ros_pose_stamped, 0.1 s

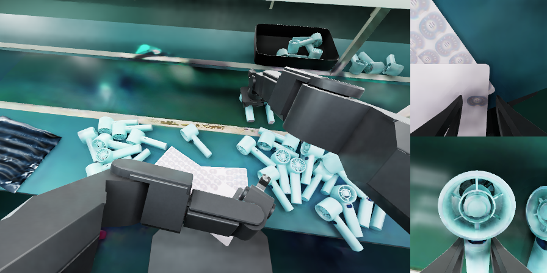R 723 -158 32, 21 4 -98, 6 -100 -3, 30. L 300 -95 21, 1 -1 -100, -58 -81 0, 43. Base. Camera 217 26 636, 50 0 -87, 0 -100 0
right_pose: {position: {x: 0.7226, y: -0.1578, z: 0.0319}, orientation: {x: -0.994, y: -0.030, z: -0.108, w: 0.016}}
right_gripper: {position: 0.0304}
left_pose: {position: {x: 0.3002, y: -0.0953, z: 0.0213}, orientation: {x: 0.952, y: -0.306, z: 0.007, w: 0.002}}
left_gripper: {position: 0.0429}
base: {forward: 0.0000, left: 0.0000, turn_left: 0.000}

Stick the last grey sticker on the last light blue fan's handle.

right_pose: {position: {x: 0.7204, y: -0.1529, z: 0.0281}, orientation: {x: -0.994, y: -0.034, z: -0.103, w: 0.019}}
right_gripper: {position: 0.0000}
left_pose: {position: {x: 0.2960, y: -0.0924, z: 0.0182}, orientation: {x: 0.952, y: -0.305, z: 0.002, w: 0.001}}
left_gripper: {position: 0.0425}
